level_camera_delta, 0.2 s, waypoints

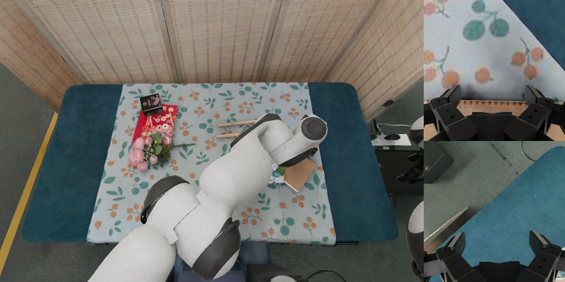R 651 727 216, 0 100 0, -66 0 -75, 84. L 347 855 361, 21 94 25, 76 0 -65, 85. Camera 878, -1 91 41, 100 1 0

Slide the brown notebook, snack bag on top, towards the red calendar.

R500500500500500500501 L503506503501502499500
